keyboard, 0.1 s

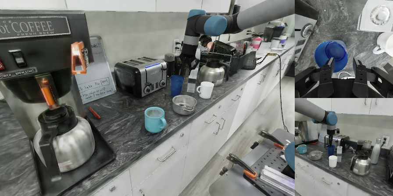R 203 271 773, -9 100 2, 97 10 -24, 38. Camera 425, -1 49 87, 100 2 0

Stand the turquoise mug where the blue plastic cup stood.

> r1
